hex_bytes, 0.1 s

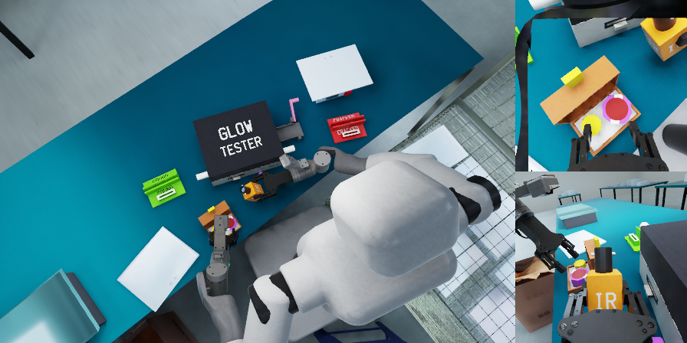R -3 1173 268, -93 7 -37, -36 13 93, 46. L -104 1204 129, 0 79 62, 100 0 0, 56. Camera 1263, 1 96 27, 100 -1 0

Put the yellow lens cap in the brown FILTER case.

80080080080080080095381081280B800800800380
